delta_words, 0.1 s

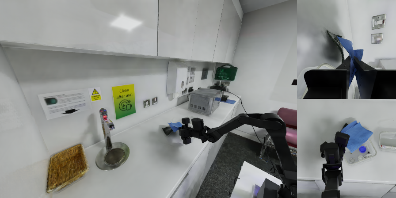R 244 467 655, -48 32 81, -5 -94 34, 3. Camera 570, 0 31 95, 100 0 0

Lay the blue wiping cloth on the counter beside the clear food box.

R up 13 tipaway 0 close 3
